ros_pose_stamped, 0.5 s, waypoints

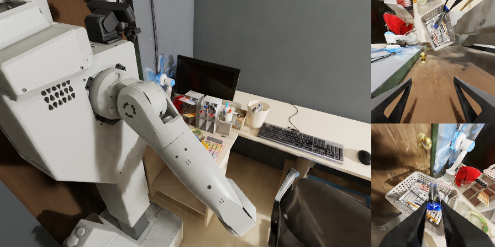R 308 -23 184, 56 70 -45, 80 -59 8, 29. L 393 213 489, -1 -3 -100, -100 1 1, 89. Camera -375 -568 832, 68 38 -62, 49 -87 0
right_pose: {position: {x: 0.3077, y: -0.0227, z: 0.1845}, orientation: {x: -0.751, y: -0.403, z: -0.481, w: 0.206}}
right_gripper: {position: 0.0293}
left_pose: {position: {x: 0.3926, y: 0.2131, z: 0.4885}, orientation: {x: 0.705, y: -0.709, z: 0.006, w: 0.013}}
left_gripper: {position: 0.0894}

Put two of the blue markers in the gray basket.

right_pose: {position: {x: 0.3035, y: 0.0337, z: 0.1474}, orientation: {x: -0.744, y: -0.419, z: -0.456, w: 0.250}}
right_gripper: {position: 0.0000}
